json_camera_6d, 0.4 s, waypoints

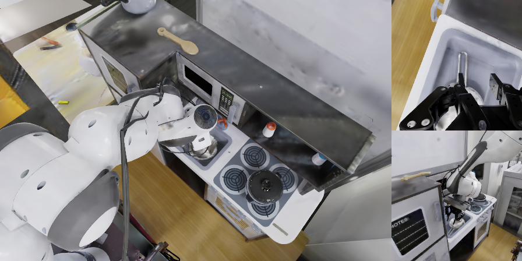R -47 -5 1014, -21 9 97, 38 -91 17, 44. Camera 952, 0 -45 -89
{"arm": {"position": [-0.047, -0.005, 1.014], "rotation": [-0.899, -0.410, -0.156, 0.384, -0.907, 0.171], "gripper": 0.044}}

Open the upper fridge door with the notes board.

{"arm": {"position": [-0.105, 0.003, 0.907], "rotation": [-0.991, 0.056, -0.120, -0.079, -0.976, 0.201], "gripper": 0.045}}
